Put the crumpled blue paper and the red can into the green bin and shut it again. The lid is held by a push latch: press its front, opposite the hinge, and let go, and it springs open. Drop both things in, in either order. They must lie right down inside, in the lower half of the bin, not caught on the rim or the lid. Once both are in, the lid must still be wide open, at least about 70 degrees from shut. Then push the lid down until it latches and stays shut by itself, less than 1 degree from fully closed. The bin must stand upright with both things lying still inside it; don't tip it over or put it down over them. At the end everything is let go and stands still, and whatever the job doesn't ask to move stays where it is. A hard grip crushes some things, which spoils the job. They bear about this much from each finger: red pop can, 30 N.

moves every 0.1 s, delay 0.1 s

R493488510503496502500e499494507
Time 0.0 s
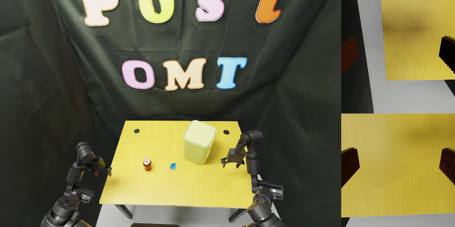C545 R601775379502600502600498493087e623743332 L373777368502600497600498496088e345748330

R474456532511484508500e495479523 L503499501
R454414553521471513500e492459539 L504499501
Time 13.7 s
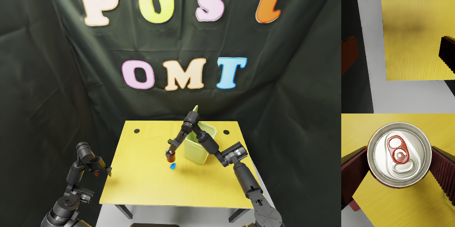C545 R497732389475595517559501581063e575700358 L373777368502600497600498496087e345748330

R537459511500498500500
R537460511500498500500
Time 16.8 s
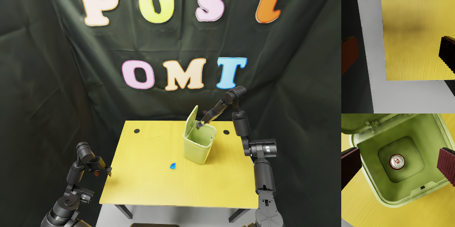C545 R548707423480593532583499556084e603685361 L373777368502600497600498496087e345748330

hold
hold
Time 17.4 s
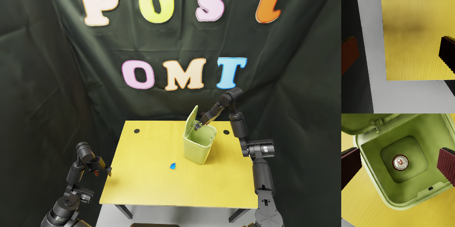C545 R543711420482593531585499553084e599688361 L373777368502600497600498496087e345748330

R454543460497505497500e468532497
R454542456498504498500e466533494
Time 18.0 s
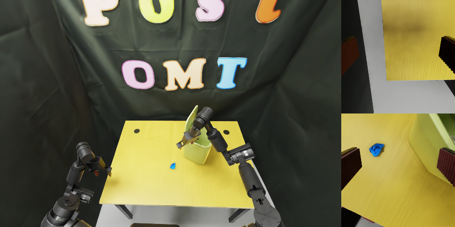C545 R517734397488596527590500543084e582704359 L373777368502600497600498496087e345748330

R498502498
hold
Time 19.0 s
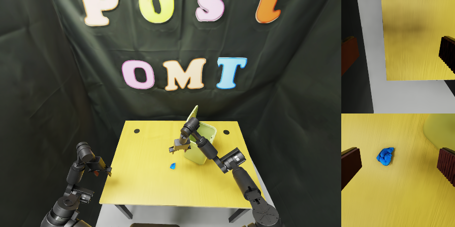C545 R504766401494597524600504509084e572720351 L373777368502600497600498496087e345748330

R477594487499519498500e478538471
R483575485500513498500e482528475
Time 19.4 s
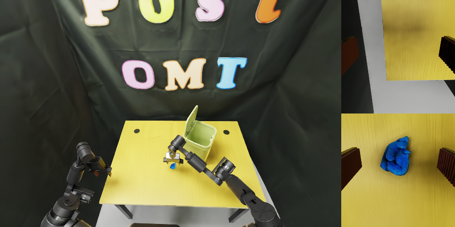C545 R498796397502597524599501488084e565731343 L373777368502600497600498496087e345748330

R498504498
hold
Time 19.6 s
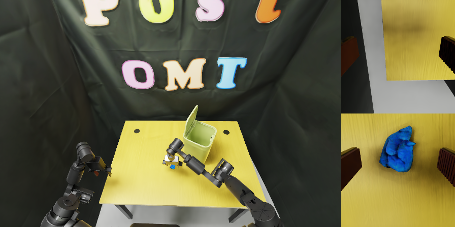C545 R497799396503597524599500487084e564733341 L373777368502600497600498496087e345748330

hold
hold
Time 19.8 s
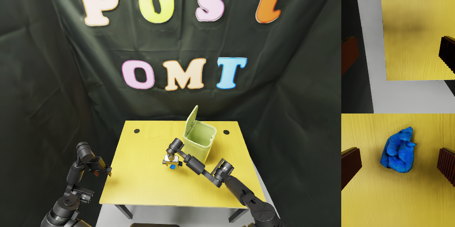C545 R497799396503597525599500487084e564733342 L373777368502600497600498496087e345748330

hold
R501505501500495500500
R501511502499491500500
R502513503499490500494
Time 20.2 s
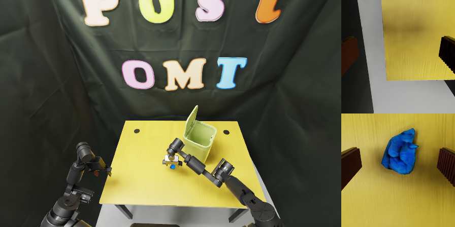C545 R496800397501597525600501492084e565733342 L373777368502600497600498496087e345748330

R502513503500490500494
R502508502500495500494
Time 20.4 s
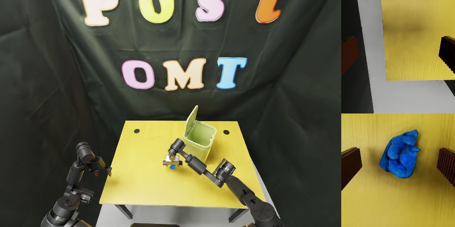C545 R497802398499597524600501500081e567734342 L373777368502600497600498496087e345748330

R501502501500499500489
R500500500500500500489
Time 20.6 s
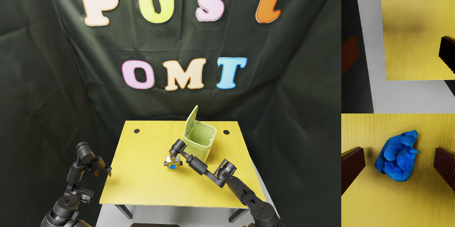C545 R497804398499597524600501502076e568734342 L373777368502600497600498496087e345748330

R500500500500500500489
R500501500500500500489
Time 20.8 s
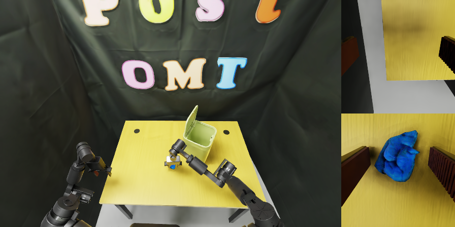C545 R497804398499597524600501502066e568734342 L373777368502600497600498496087e345748330

R501500500500500500489
R500500500500500500489
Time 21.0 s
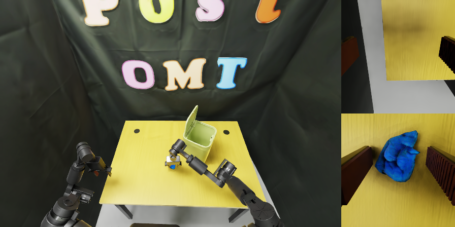C545 R497804398499597524600501502059e568734342 L373777368502600497600498496087e345748330

R500500500500500500489
R500500500500500500489
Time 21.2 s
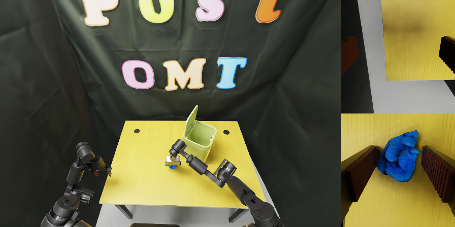C545 R497804398499597524600501502051e568734342 L373777368502600497600498496087e345748330

R500500500500500500489
R500500500500500500489
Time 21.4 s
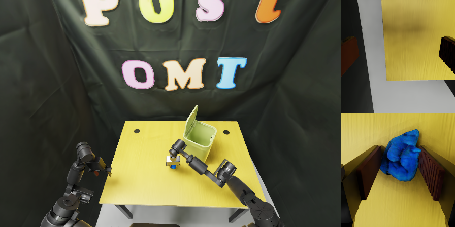C545 R497804398499597524600501502040e568734342 L373777368502600497600498496087e345748330

R500500500500500500489
R500500500500500500489
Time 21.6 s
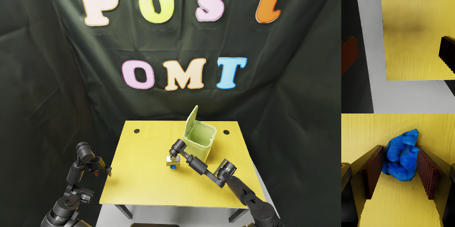C545 R497804398499597524600501502034e568734342 L373777368502600497600498496087e345748330

R500500500500500500489
R500500500500500500494
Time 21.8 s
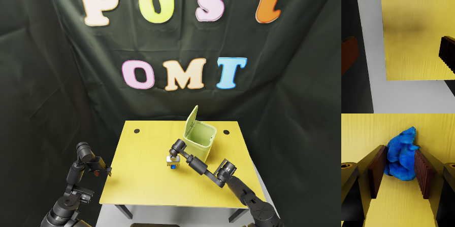C545 R497804398499597524600501502030e568734342 L373777368502600497600498496087e345748330

R500500500500500500494
R505477500500495500494
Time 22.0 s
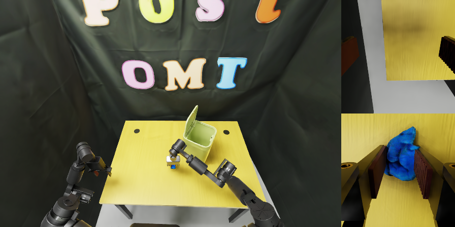C545 R497804398499597524600501502030e568734342 L373777368502600497600498496087e345748330

R510454501501490501504
R514445504502489501500
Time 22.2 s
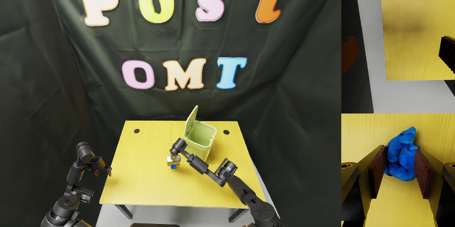C545 R498798397497597524600501508030e570733343 L373777368502600497600498496087e345748330

R518446504502489501500
R520446505502489501500
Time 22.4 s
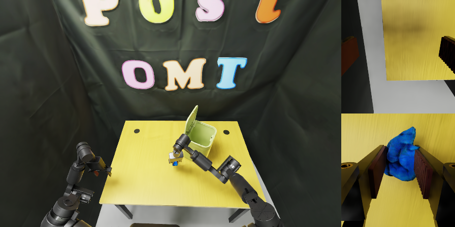C545 R501787398495597525599501517030e574729347 L373777368502600497600498496087e345748330

R522447505502489501500
R521447505502490501500
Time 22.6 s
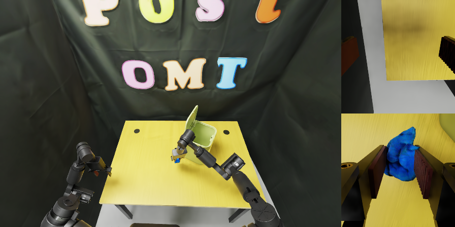C545 R507773398491596525596502528030e580724351 L373777368502600497600498496087e345748330

R522447505502490501500
R521446504502489502500
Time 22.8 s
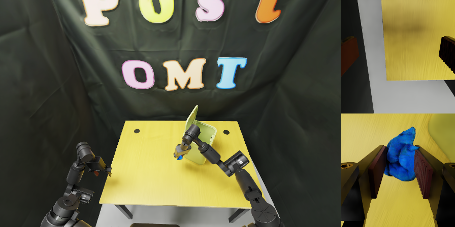C545 R511762398489596526593502536030e584720354 L373777368502600497600498496087e345748330

R522446505502489502500
R522447505501489501500
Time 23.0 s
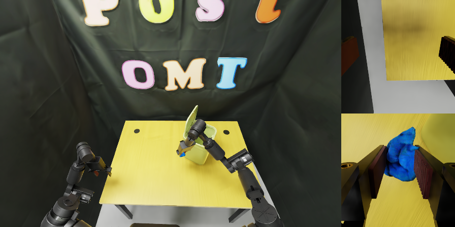C545 R516751399485595526590502544030e587714356 L373777368502600497600498496087e345748330

R521447504501490501500
R521446504502490501500
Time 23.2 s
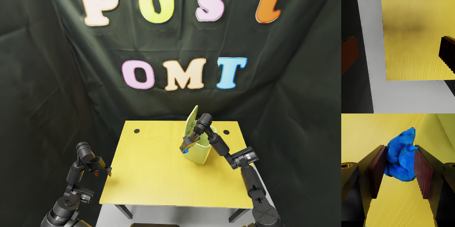C545 R519742399483595525587502550030e589709358 L373777368502600497600498496087e345748330

R521447503502489501500
R513469502501494501500
